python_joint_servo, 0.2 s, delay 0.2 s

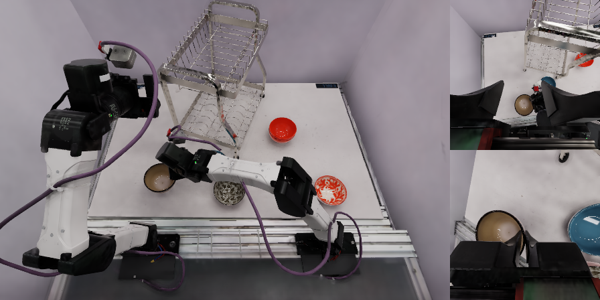R joints 69 128 111 -30 17 45, 236 227 112, 51 49 -70, 40 -86 -31, 8. L joints -9 72 104 -61 -2 -2, 306 260 401, 87 -11 -48, -12 -99 1, 85. Camera -123 24 856, 51 2 -86, 0 -100 -3
right.servo_j([1.197, 2.226, 1.930, -0.532, 0.304, 0.779])
right.gripper.move(0.008)
left.servo_j([-0.165, 1.252, 1.823, -1.070, -0.036, -0.029])
left.gripper.move(0.085)

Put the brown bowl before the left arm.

right.servo_j([1.247, 2.516, 2.346, -0.629, 0.350, 0.729])
right.gripper.move(0.000)
left.servo_j([-0.165, 1.254, 1.823, -1.070, -0.036, -0.029])
